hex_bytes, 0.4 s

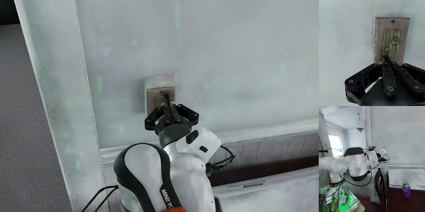R 16 719 735, -15 4 99, -99 0 -15, 0. Camera 1110, 0 71 71, 100 0 0

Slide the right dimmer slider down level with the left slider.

88B806809800800800FFD
